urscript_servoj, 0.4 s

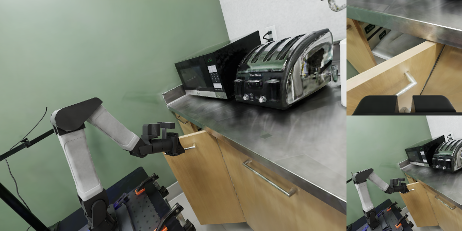R joints 18 105 34 40 3 2, 390 120 -70, 82 21 -53, 25 -97 0, 0. Camera 168 -488 353, 36 87 -34, 79 -48 -38
servoj([0.3165, 1.8389, 0.5893, 0.6941, 0.0517, 0.0408])
rq_move(255)

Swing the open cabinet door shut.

servoj([0.3370, 2.0494, 0.5814, 0.8514, 0.0061, 0.0081])
